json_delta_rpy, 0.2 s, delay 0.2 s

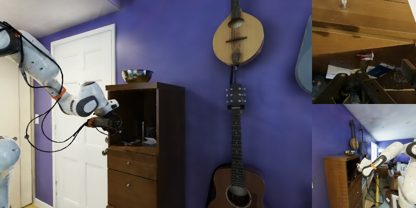R 561 24 308, 59 6 -80, -20 98 -7, 56. Camera -151 -720 494, 84 55 -1, 55 -84 0

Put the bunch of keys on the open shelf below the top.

{"arm": {"position": {"x": 0.6, "y": 0.1, "z": -0.1}, "rotation": {"roll": 0.0, "pitch": 0.1, "yaw": -0.2}, "grip": 0.99}}
